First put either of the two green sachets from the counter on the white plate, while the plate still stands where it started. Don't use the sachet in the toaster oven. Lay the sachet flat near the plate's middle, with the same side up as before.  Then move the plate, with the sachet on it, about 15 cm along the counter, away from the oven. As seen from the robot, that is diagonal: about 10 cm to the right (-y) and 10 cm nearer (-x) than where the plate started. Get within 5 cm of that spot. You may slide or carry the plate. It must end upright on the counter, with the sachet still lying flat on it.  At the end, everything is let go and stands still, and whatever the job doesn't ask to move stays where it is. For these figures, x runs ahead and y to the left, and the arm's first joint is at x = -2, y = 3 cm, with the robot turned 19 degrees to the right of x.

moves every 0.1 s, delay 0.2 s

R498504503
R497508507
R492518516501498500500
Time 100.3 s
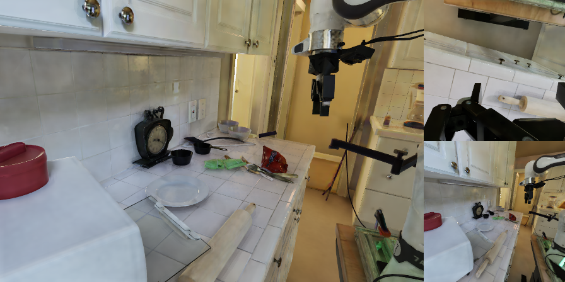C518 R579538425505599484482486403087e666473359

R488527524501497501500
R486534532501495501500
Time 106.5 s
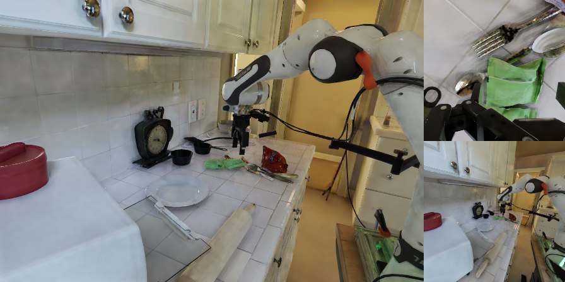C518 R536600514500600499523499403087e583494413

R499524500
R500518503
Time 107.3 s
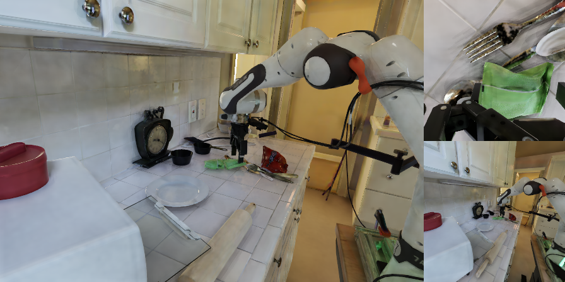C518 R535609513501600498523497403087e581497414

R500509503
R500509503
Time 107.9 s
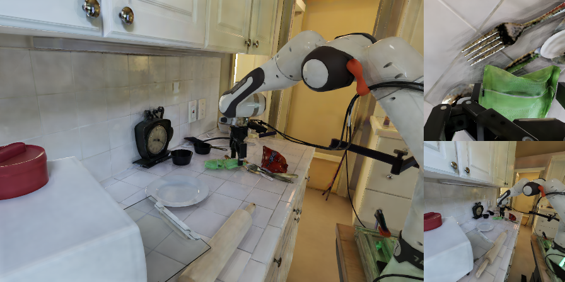C518 R535612513501600498523498403087e580499415

R501503501
R501502501
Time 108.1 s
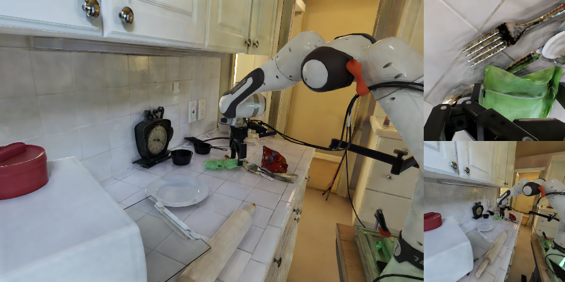C518 R535613513501600498523498403087e580499415

R501502501
R501502500
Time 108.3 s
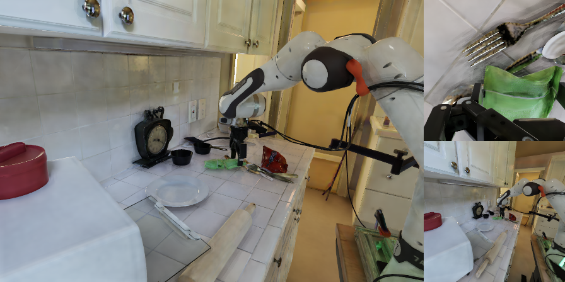C518 R535613513501600498523498403087e580499415

hold
R501498498
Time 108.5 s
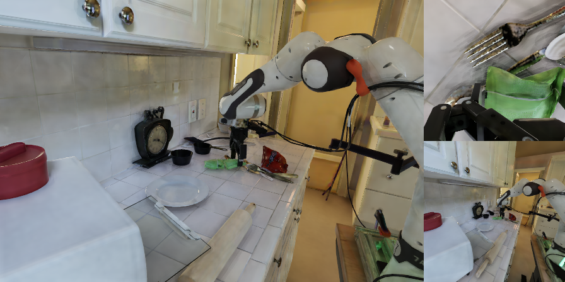C518 R535613514500600500523500403087e580499415

R500497498
R500496498
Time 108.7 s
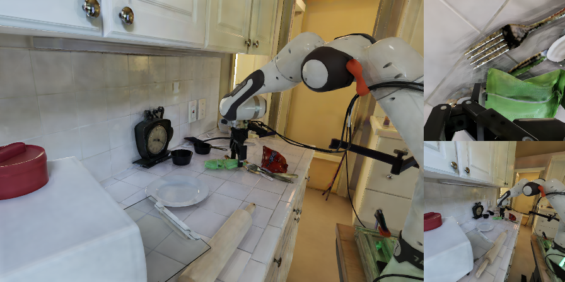C518 R535614514500600500523500403087e580499415

R500496498
R500497498
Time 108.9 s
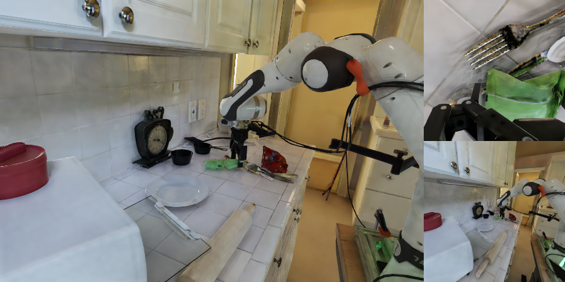C518 R535614514500600501523500403087e580499415

R500498498
hold
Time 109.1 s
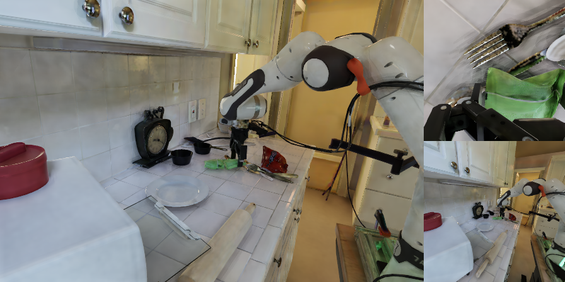C518 R535613514500600501523501403087e580498415

hold
hold
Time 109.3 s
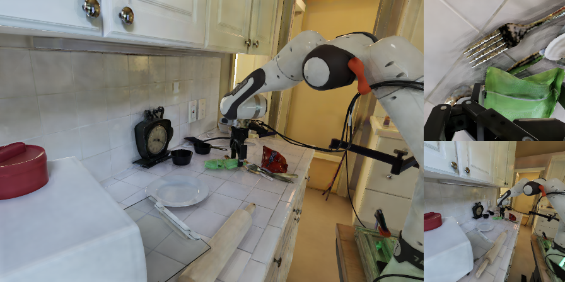C518 R535613514499600500523501403087e580498415

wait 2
R500501500500500499460
R500501500500500499460
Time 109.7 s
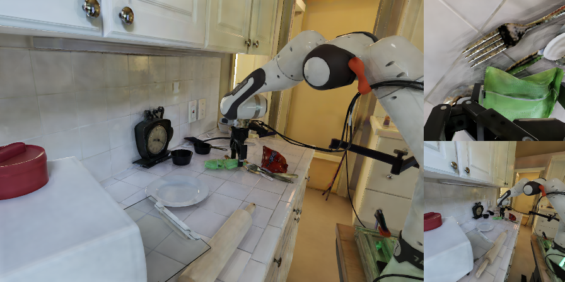C518 R535613514499600500523500403087e580498414

R500501500500500499460
R501500500500500499461
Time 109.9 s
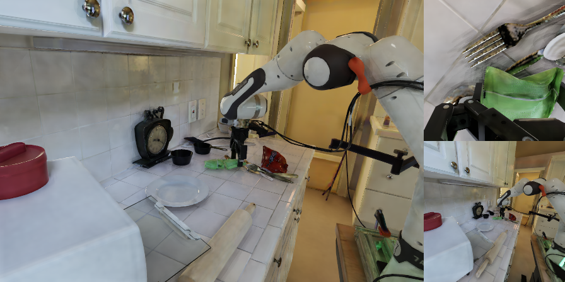C518 R535613513499600500523500403079e580498414

R501501500499500499471
R502503499499500499481
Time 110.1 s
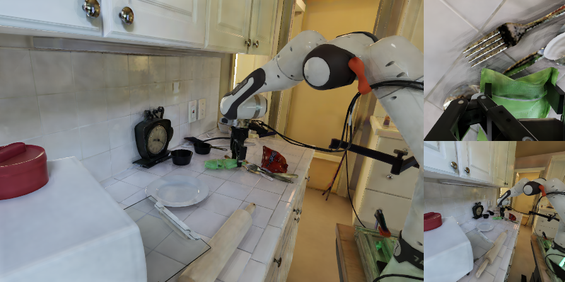C518 R535613514499600500523501403064e580498414

R502504499499500499483
R502504499499500499483
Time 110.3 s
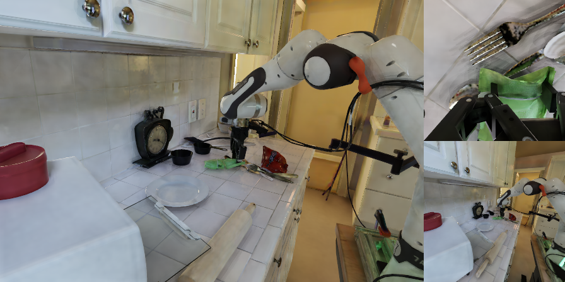C518 R534612514499600501523501403052e581497414

R502503499499500499483
R502503500
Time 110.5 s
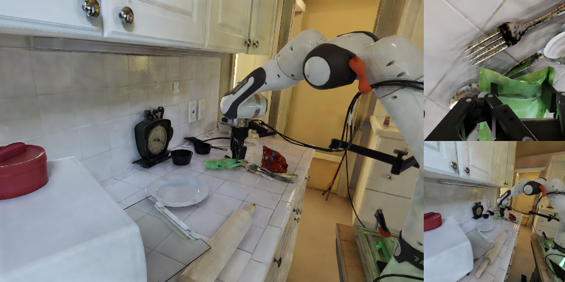C518 R535612514499600501523501403052e581497414

R502503500
R502503500
R502503500
R502503500
R502503500
R502503500
R502503500
R502503500
R502503500
R502503500
R502503500
R502498500
R503492500
R500480496
R498467493
R489462483500503499490
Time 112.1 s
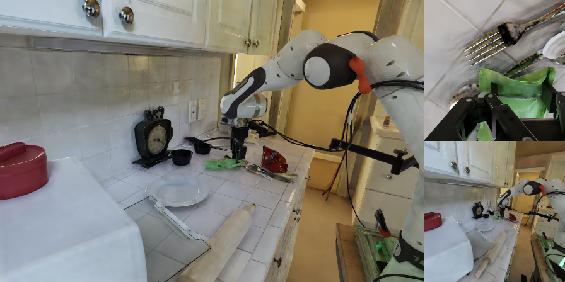C518 R535612513499600500523500403052e581497414

R480461475501506499490
R474465468502509499490
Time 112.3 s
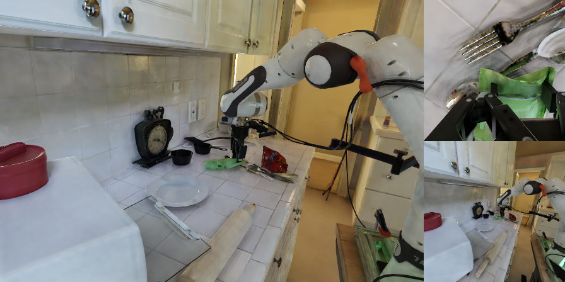C518 R534610512500600499524499403052e581496413

R473473462502512499490
R474479460502515499490
